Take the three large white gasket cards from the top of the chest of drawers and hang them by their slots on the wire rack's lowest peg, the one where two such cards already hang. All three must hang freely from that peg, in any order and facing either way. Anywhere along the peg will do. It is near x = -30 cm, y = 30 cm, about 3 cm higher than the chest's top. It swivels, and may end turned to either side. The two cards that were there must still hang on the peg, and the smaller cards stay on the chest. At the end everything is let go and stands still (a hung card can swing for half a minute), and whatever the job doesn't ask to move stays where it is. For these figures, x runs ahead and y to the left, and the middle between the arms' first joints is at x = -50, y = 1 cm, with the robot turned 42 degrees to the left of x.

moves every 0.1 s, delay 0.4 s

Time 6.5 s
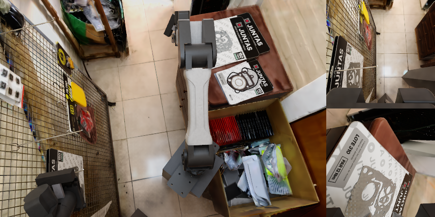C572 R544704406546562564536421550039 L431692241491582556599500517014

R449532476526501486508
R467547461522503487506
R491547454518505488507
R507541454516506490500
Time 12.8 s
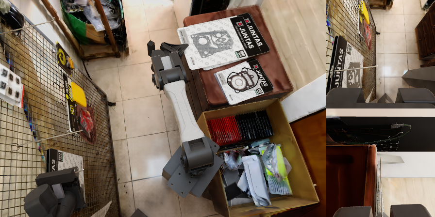C572 R530716402556505583500400506002 L431692241491582556599500517014

R477431498499509527498
R478440489497507529498
R482449482495506529498
R484455476493504531498 L505498509503498495500
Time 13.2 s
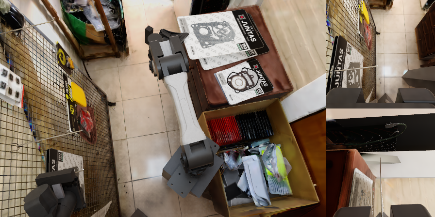C572 R527697406558511581511401506002 L431692241491582556599500517014

R482458474493501533498 L509495519506496491500
R479457470492499537498 L519488541511492480506
R476453469493497541498 L527480560517488471506
R472452466492495546498 L533471573520487464508
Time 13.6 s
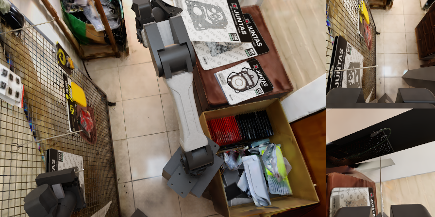C572 R517663408554525580543410499002 L431692241491582556599500517014

R470451463491494549498 L537464577522487460500
R471460458488494550498 L538457575521489456507
R473469454484494550498 L536452573520490454505
R474483451479494550498 L534445570518493452508
